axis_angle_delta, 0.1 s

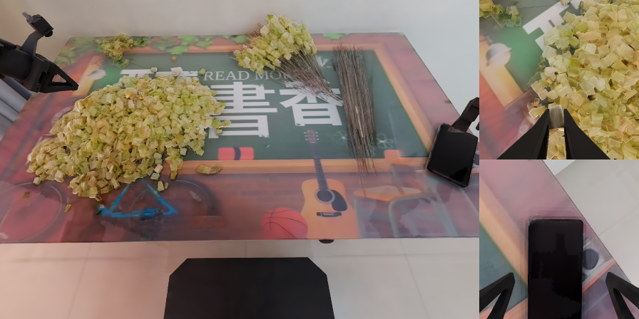R 484 -489 62, 33 -23 -92, -58 -81 -1, 99. L 636 433 89, 42 -32 -85, -58 -81 1, 15. Base. Camera 220 25 441, 50 0 -87, -1 -100 -1

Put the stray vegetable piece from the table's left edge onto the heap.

right position: 0.2 0.0 -1.3; rotation: 0.59 0.56 -0.58 1.2; gripper: 10.0
left position: -0.2 -1.9 -0.2; rotation: -0.05 0.03 -1.00 4.3; gripper: 0.0
